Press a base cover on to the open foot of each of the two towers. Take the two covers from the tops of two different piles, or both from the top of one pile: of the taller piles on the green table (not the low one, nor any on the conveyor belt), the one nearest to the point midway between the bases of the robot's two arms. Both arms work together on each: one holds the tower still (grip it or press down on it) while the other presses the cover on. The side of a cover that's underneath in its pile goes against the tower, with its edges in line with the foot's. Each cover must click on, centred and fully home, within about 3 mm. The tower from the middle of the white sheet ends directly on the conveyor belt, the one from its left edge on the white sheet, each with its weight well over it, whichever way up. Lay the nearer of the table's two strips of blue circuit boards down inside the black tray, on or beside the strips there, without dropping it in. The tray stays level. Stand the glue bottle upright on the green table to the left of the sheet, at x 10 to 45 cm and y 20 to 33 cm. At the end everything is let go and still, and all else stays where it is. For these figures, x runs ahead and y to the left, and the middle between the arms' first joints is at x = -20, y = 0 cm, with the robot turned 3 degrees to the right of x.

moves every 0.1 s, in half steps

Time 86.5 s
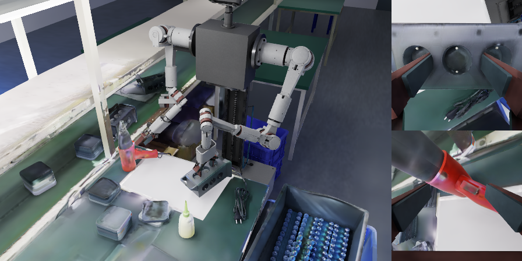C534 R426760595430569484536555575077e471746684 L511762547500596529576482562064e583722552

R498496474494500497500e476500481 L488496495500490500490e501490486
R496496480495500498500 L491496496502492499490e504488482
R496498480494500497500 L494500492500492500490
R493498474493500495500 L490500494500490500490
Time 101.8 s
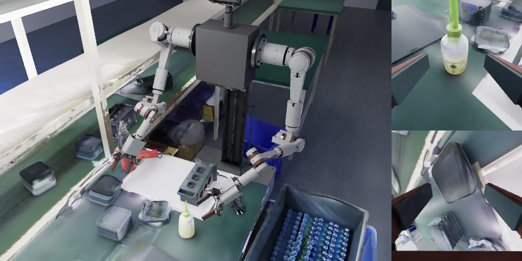C534 R406770552448579466566562542076e449740660 L501767488421557478474500596077e620741572

R503504505
R503506505
R502504504498498501500
R502502504
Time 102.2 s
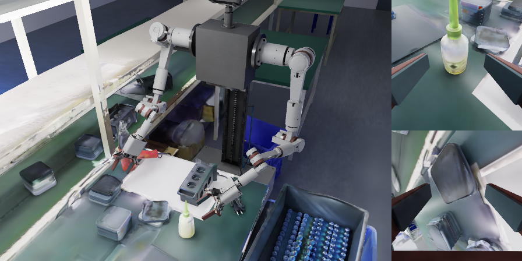C534 R406770553448578465565563542077e449741661 L501767488421557478474500596077e620741572

R502504504
R504504503
R502504504
R502504504499498503500
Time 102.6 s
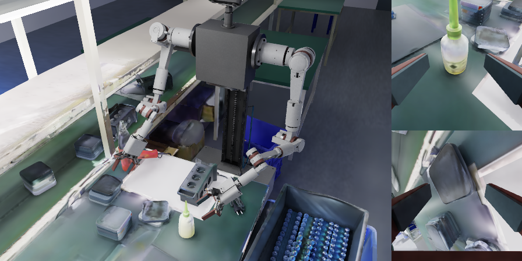C534 R407771553448578465565563543077e449741662 L501767488421557478474500596077e620741572

R502502504
R502504504
R502504504
R502502504
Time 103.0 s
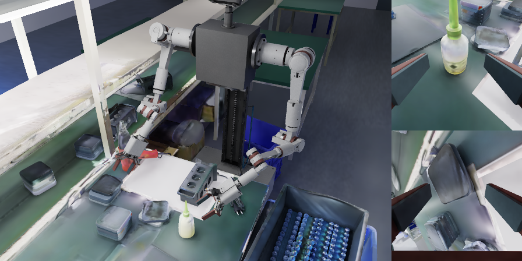C534 R407772554447577464564564543077e449742664 L501767488421557478474500596077e620741572

R504502503
R504502503
hold
hold
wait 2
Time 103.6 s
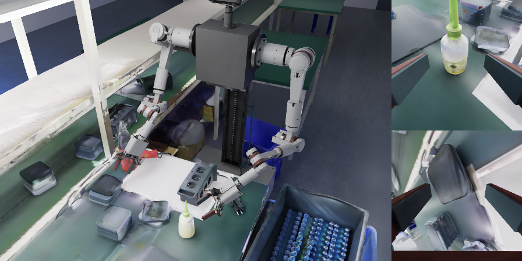C534 R407772555447577464564564543077e450742664 L501767488421557478474500596077e619741572

R497510495500500500479 L491506496
R497520490500502500479 L482514491
R497522490500502500486 L480516492
R497522490500502500500 L480516492
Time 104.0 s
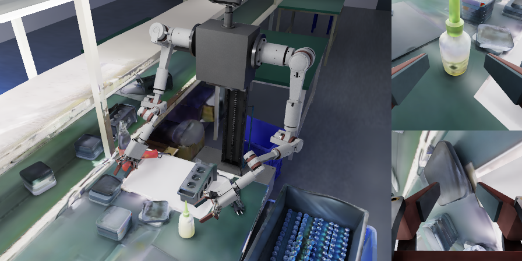C534 R407776553447577465565564542055e450742664 L499771487421557478473499596077e617740572

R498522488500504500500 L480516492
R498516492 L486512494
R496512493 L484512495
R492512493 L478514493
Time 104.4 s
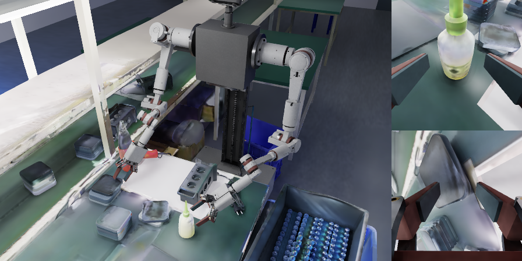C534 R406779551446577466565564541055e450742663 L495774486421557478473499596077e614740571

R490514494 L477514494
R492514493 L479514495
R496508497500502500485 L479514495
R500504500500502500485 L479514495
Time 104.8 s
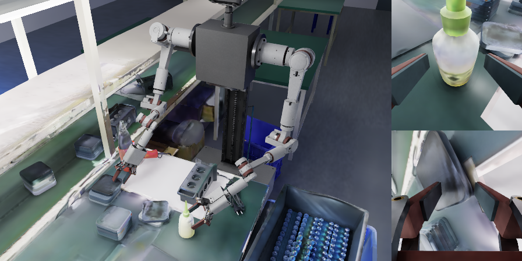C534 R405782550446577466565564541046e449741662 L490777485421557478473499596077e610739569

R499502498500500500490 L478514493
R499502498 L481514494
R500502500500500500490 L490506498500500500490
R501502502500500500490 L497500499500500500490
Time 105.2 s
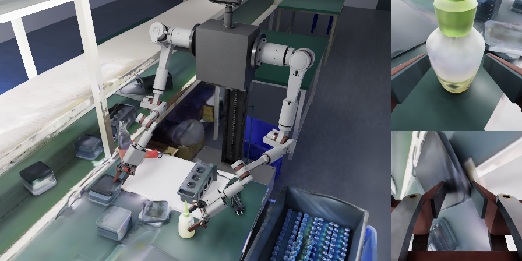C534 R404782550446577466565564541035e449741662 L487779484421557478473499596072e608738568

R501496502500500500490 L500498500500500500482
R500490500500500500495 L498498501500500500488
R500482500500500500489 L500500500500500500482
R502476499500500500490 L500500500500500500484
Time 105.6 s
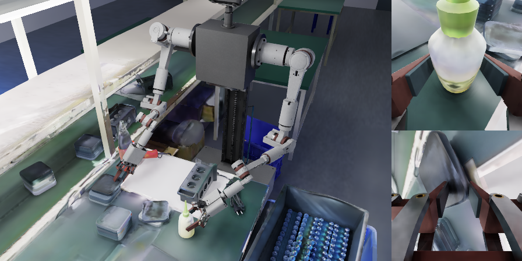C534 R404779550446577466565564540028e449741662 L487779483421557478473500596061e608738568

R501476497500500500482 L500488500500500500486
R499476498500500500485 L500476500500500500486
R497476499500500500487 L498472501500500500486
R499480498500498500489 L499474498
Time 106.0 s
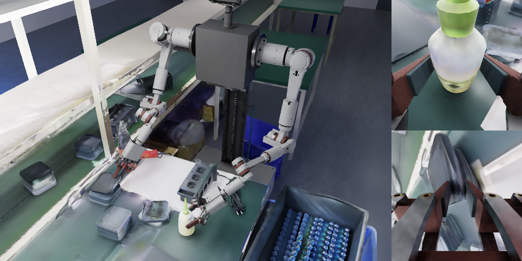C534 R404774550446577466565564540022e449741660 L487776484421558479473499596061e608738568

R495478496500498500485 L499476498
R493474495500500500486 L500478500
R493474495498500501487e507494487 L500476500
R493474495500500500488e507496487 L499476498
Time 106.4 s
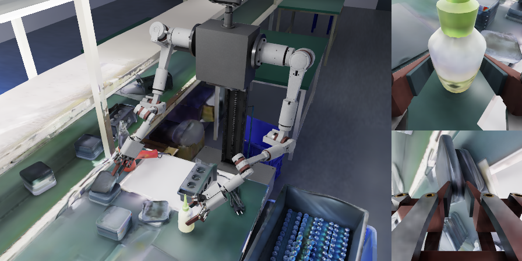C534 R403769549446577466565564540018e449740658 L487771484421557479474499596061e607738567

R495476496500500500489 L499480498
R491478491500500500483 L500490500
R489478492500500500484
R486474491498500501484
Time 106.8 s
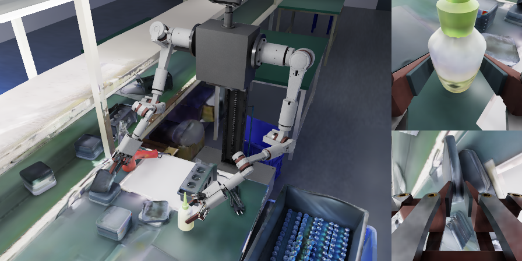C534 R401764548446577466565564540016e448738655 L487769484421557479474499596061e607738567

R488478490
R489480492
R490482494
R493486495
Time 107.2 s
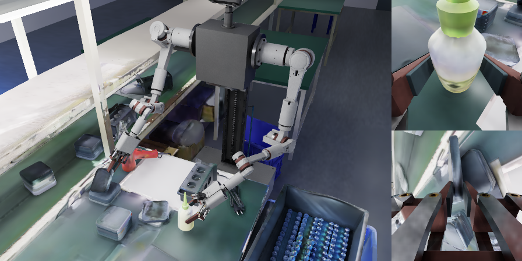C534 R399761546446577466565564540014e447737653 L487769484421557479474499596061e607738567

R494486497
R494486497
R495486496
R495486496
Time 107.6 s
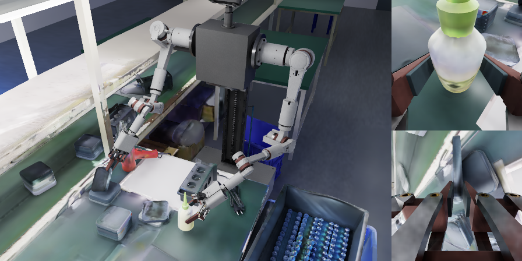C534 R398758546446577466565564540012e446736651 L487769484421557479474499596061e607738567

R495488496
R496490497
R497490499
R496490497
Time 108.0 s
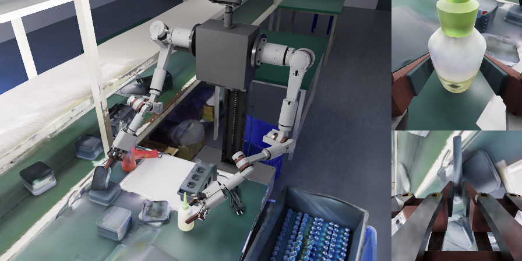C534 R397756545446577466565564540012e445735650 L487769484421557479474499596061e607738567

R496492497
R497494499
R499494498
R499494498
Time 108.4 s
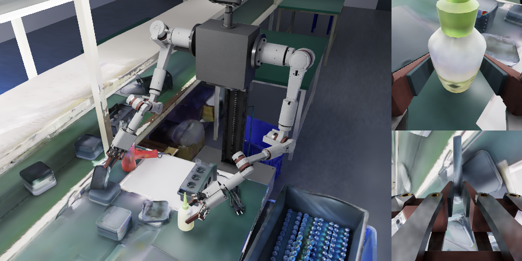C534 R397754545446577466565564540012e445735649 L487769484421557479474499596060e607738567

R497494499
R499494498
R499496498
R497496499
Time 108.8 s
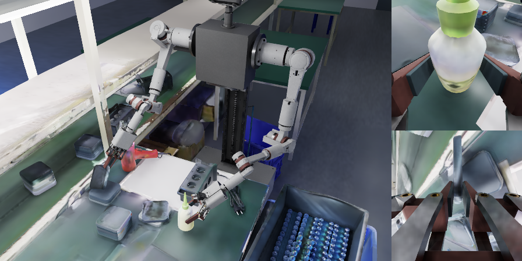C534 R396753545446577466565564540012e444734648 L487769484421557479474499596060e607738567

R497496499
R499494498
R499494498
R499496498
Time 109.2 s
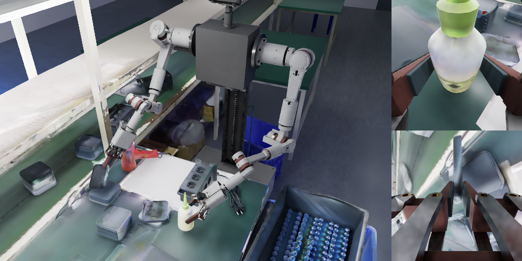C534 R396753544446577466565564540012e444734648 L487769484421557479474499596060e607738567

R497496499
R497496499
R499496498
hold
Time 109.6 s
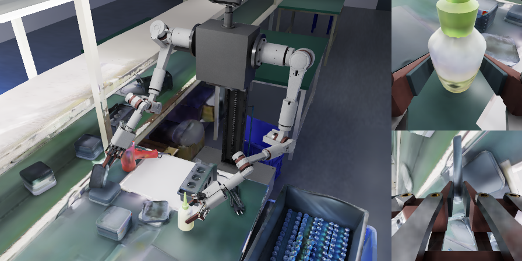C534 R396752544446577466565564540012e444734647 L487769484421557479474499596060e607738567

hold
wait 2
R506492503501496502490 L512500501
R514486506502492504490 L524500503
R517486507501492506490 L527502504
